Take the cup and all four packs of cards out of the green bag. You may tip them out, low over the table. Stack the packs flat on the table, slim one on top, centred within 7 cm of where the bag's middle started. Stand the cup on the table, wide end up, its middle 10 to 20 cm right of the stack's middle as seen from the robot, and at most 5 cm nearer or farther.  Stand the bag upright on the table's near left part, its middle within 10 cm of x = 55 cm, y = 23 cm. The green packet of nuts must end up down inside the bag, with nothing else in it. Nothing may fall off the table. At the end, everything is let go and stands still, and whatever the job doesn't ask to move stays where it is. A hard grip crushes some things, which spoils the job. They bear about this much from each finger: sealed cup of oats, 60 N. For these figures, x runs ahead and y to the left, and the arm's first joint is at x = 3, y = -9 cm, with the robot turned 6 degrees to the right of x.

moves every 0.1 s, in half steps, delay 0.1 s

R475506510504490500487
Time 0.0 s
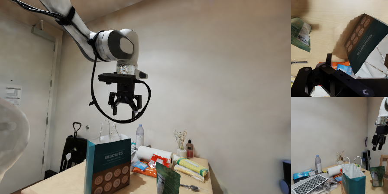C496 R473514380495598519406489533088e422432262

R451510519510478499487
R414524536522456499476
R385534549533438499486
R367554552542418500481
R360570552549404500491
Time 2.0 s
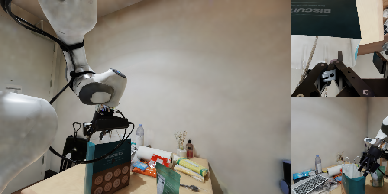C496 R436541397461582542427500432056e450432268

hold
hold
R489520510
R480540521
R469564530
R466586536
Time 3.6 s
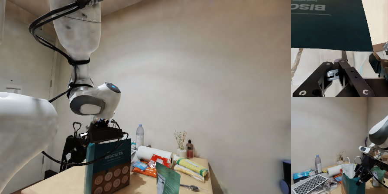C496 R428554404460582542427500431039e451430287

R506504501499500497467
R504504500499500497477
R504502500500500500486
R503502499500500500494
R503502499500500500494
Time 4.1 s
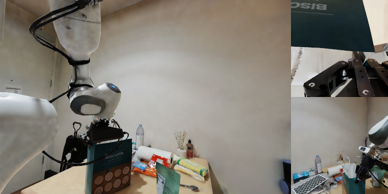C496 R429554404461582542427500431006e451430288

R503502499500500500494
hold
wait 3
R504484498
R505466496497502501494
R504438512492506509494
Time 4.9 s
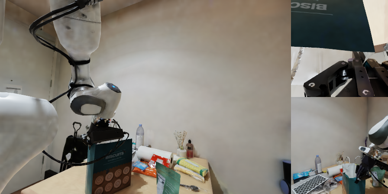C496 R430554404461582542427500432006e451430287

R496410530487512518494
R490382562480522532494
R490366585474532543494
R493376595469540551494
R498394595465548556494
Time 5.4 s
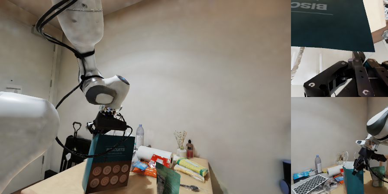C496 R431541410453580538421480442006e447430286

R502422584466554559494
R505442571469556561494
R505456557473558563494
R504464547479560565495
R502470534484560568495
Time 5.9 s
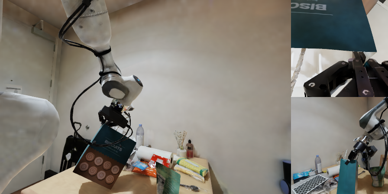C496 R436531423441567545420444478006e443429295

R501476524489562568495
R502484513493560569495
R502492504496558571495
R502498497501554567495
R501504494507548565495
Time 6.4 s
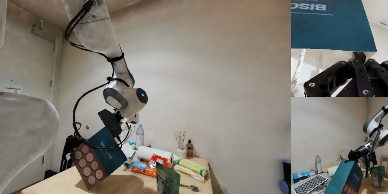C496 R442533427443548567443418510005e442429299

R501508491512542564495
R501512491517538564495
R504524493519532564495
R506534494521528565495
R507546497523520566495
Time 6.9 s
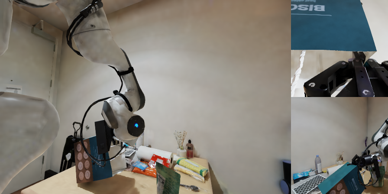C496 R448540425453523585479403514005e438432308

R509558496523514566495
R504558498521504565495
R497556501520498566495
R491536504519494561495
R486512510519492556495
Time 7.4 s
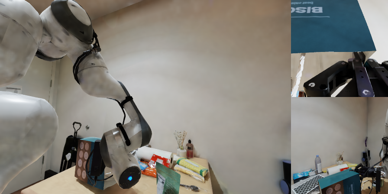C496 R452553423460497592508400501006e428447339

R486482515516490547494
R485460517514490539494
R485448517511492532494
R484444514510494530494
R481444512509494527494
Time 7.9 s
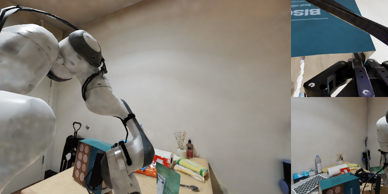C496 R452559423460488591520402496006e430459351

R479446508508494526494
R480446506508494526494
R484452507504494524494
R491462504503496518493
R496474502502498513493
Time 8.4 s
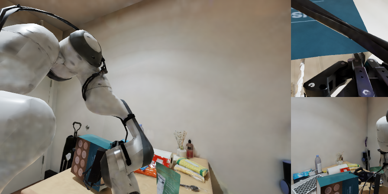C496 R450554424459482589527404493007e430459351

R498486499500500507493
R499496494
R497504493
R497506493
R497506493
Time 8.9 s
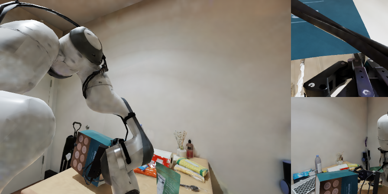C496 R450551425460479589532406493007e431457350

R498504496
R497504498
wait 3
R508502495503500502493
R518504490505500508493
R534504479511500516493
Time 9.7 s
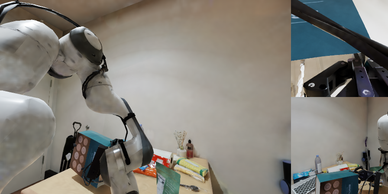C496 R450552424460479589533406493007e432458350

R548508471514500523493
R557514469516498527493
R557518472515496528493
R548522480513494525493
R536522487511494521493
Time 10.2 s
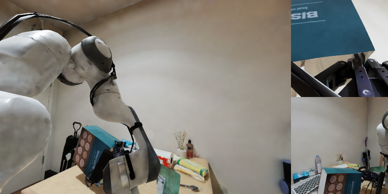C496 R458550418466466588544412483007e440463353

R524522491508494517493
R517520496508494514493
R511520497506494513493
R508520498505494510493
R503518499505496510493
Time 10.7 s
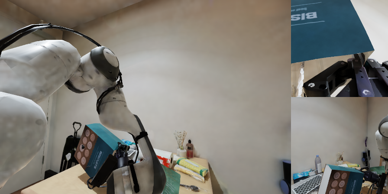C496 R462551417468459586552417480007e446469356

R494520501505496508493
R482522506503498507493
R474524508501498506493
R468526511501500506493
R464528513
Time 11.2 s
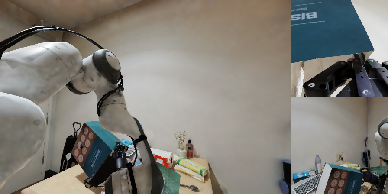C496 R459550417468455584556420478007e446471357

R464528513501502503493
R462530512502504501493
R462530512
R462530512
R460530511498506499494
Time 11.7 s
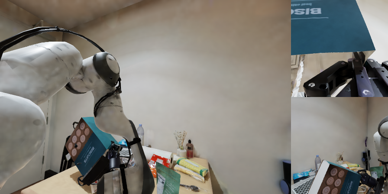C496 R451550419469451582560423477006e445472357

R460528511498506499495
R458528511497506498495
R456528510497506498495
R456530510495506497495e498504503
R454530509493506496495e499502502
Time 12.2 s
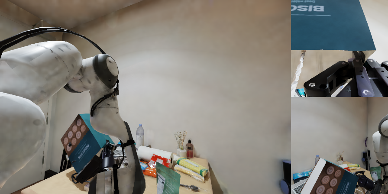C496 R444549421470448580562426474006e443472358

R456532510493506496495
R459532513491506495495
R461534514491506495495
R461534514490508496495e503500499
R462536512489508495495e507500500
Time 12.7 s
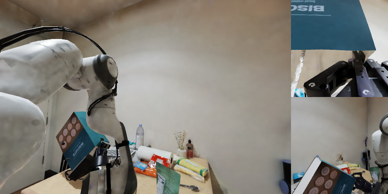C496 R435548423471445579563427473005e443471357

R465536511489508495495
R470536510489506495495
R474536508489506495495
R482540506489506495495
R488542504489506495495e513508501
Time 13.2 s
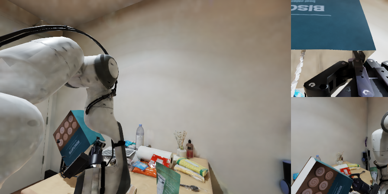C496 R429546425472444578564428472005e443470357

R493544503488506493495e516508501
R499544502488506493495
R497542501488504493495
R493542500488502493495
R491534499491502495495
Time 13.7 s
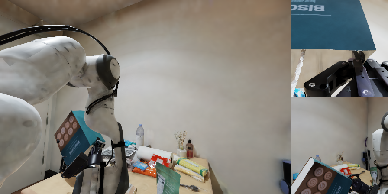C496 R429548426473446580563427472005e445469356

R492524498495500497495
R497516498
R499512497
R503508499
R503504499
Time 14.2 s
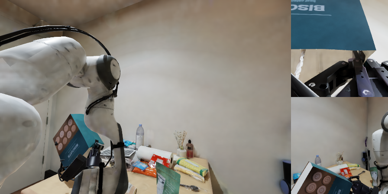C496 R428551425473449582561425474005e445470356

hold
hold
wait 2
R483482508496500491495
R466466514491500480495
R434442523481500462495
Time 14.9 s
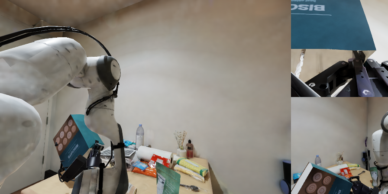C496 R428552426472450582560424474005e444468355

R406418527471500447495
R391396524466500437495
R390382519465500431495e424298270
R400378506465496431495e439326253
R411382497467492432495
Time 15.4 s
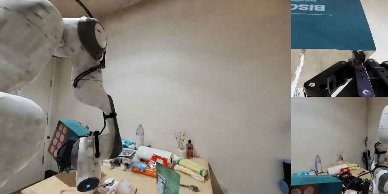C496 R410543435456477587529405490006e435446337

R419394490470488434495
R420406486472482436495
R426424490477474439495
R432436496480470441495
R440452498484462446495
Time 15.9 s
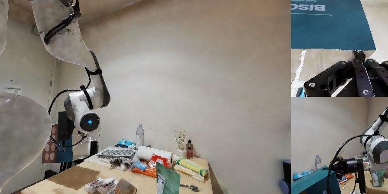C496 R395525436443515581484402507005e429430304

R446464500488458448495
R446472500488454450495
R446474500490454452495
R444478499493454451495
R444482499496454453495
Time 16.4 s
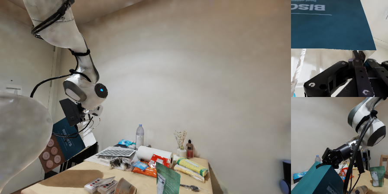C496 R385519435430543558448415500005e428429299

R447496495504454455495
R449510495509452459495
R450526490513448463495
R449534487515444465495
R449534487518440467495
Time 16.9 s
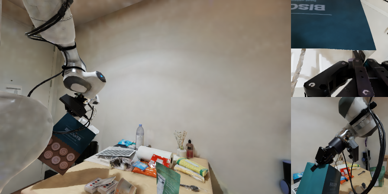C496 R378519432432562538428436474005e427429301

R449532487521440466495
R447536486523440467495
R446540485523440467495
R446556481526438469495
R446572476530438471495
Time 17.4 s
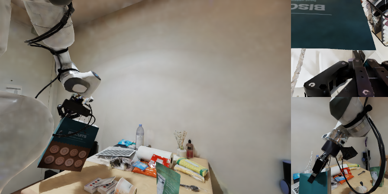C496 R372526429438575522431461439005e425430306

R452588475534442476495
R455600477536444475495
R465602481533456481495
R472596480527464484495
R481580488518480490495
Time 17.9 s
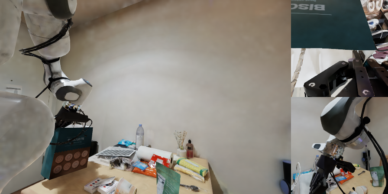C496 R365543425444581515455485412005e422432313

R487564494511492497495
R491546499507500500495
R491534499505504503495
R489518498503504502495
R490512494
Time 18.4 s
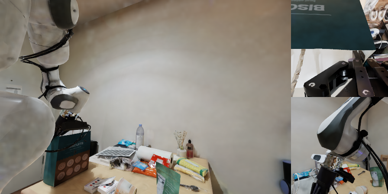C496 R364553424446582516462493408005e421435318

R488510493
R488510493
R488510493499506502535
R488510493499506502535
R491510492499504502533
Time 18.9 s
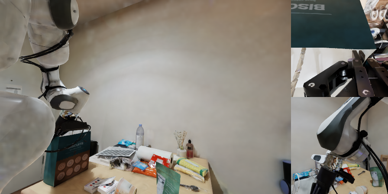C496 R364553424445582516461493408011e421435319

R494506494500502500524
R498500499502502501514
R502494501502500501505
R502494501
R503494499
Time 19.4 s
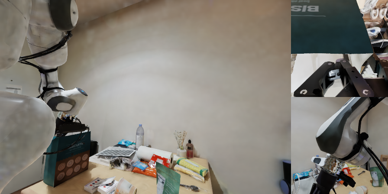C496 R363555423445582517460492409039e420435319

R503494499
R503494499
R503494499
R503494499
R501496498
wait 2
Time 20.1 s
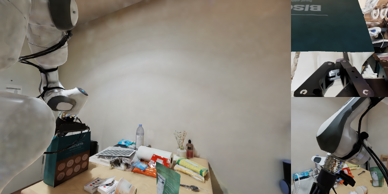C496 R363554424445582518460493409039e420435319

hold
hold
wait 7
R507488497
R512480491
R525458482
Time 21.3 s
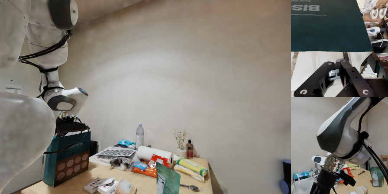C496 R363554423445582517460492409039e420434318

R537440474
R556420462
R572406453
R598410443497504493500
R619420437495506492500
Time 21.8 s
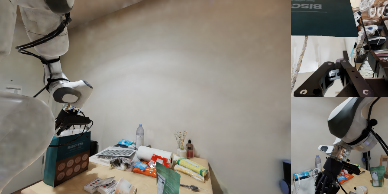C496 R371542419443581517461492408039e424431307

R648448431492510490500
R671470432490514486500
R690496432485520482500
R698512434482522480500
R699522437480524478505
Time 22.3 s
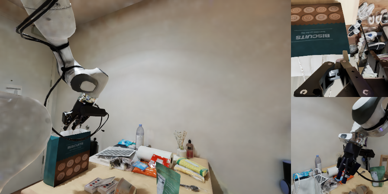C496 R400533409449584517456491411039e429428290

R697524440480524478505
R696526445481524477500
R696526449481524477500
R695526451481524477500
R696528452481524477500
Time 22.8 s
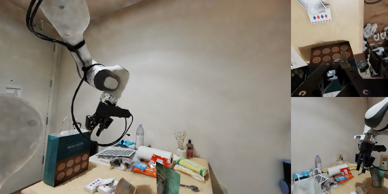C496 R437538397461591514443488419044e431428284

R698530453479524477500
R702532458479524477500
R704536463479524477500
R709538469479524477500
R711540470477524476500
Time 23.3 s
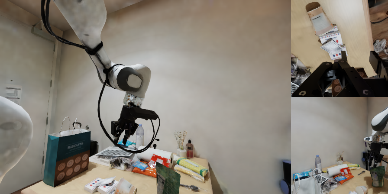C496 R472543385474596510431488429044e433428286

R714544472477522476500
R713548474477522476500
R711552478477522476500
R688552484480520478500
R667552492482518480500
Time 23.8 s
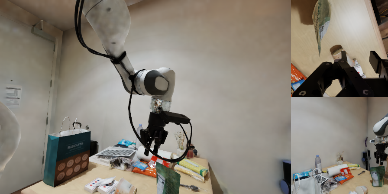C496 R506549375484599501421488440044e441429297

R619540505485512482500
R581528513489508484500
R554516519494506487500
R540508520496504488500
R535504519497504489500
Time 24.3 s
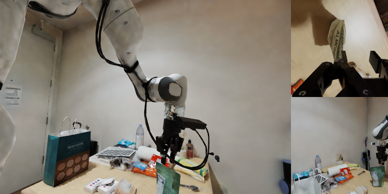C496 R520555372488599496418488445044e447432306

R532504517497502489500
R532506517497502489500
R530506516497502489500
R526506516498502492500
R516506512
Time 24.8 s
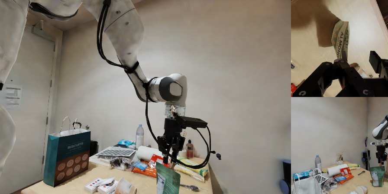C496 R523555373491600496417490445044e448432307

R509506508
R504502505
hold
hold
R498498496
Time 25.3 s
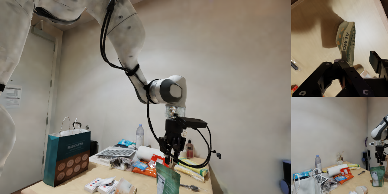C496 R525556375493600495416491446044e449433309

R498498496
R498498496
R498498496
R497498498
R497498498
R495498497
R498524499
R500550500
R502574501
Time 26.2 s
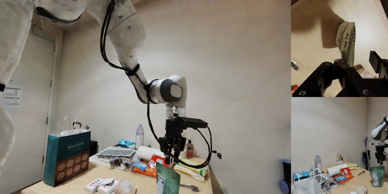C496 R525556375493600495416491446044e449433310

R501590503
R500572504
R500546504
R501520506
R500504507
